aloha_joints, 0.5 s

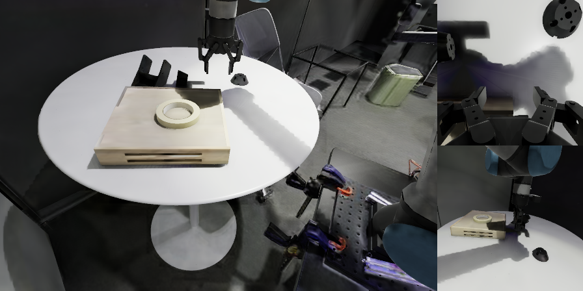R joints -206 -67 85 -108 -90 30, 634 -161 97, 0 0 -100, -83 -56 0, 65. Camera 322 431 388, 32 -65 -69, -87 -49 7
[-3.594, -1.168, 1.475, -1.878, -1.573, 0.525, 0.76]

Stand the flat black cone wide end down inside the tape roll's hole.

[-3.800, -1.085, 1.369, -1.858, -1.573, 0.319, 0.91]
